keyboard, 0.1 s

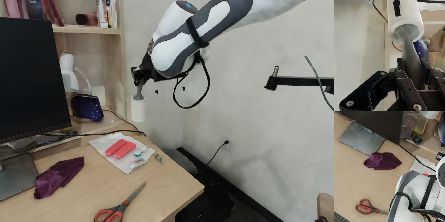R -95 223 702, -43 77 47, -75 -1 -66, 29. Camera 527, 3 44 90, 100 -7 0

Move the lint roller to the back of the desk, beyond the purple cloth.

> a6 f4 w9 x29
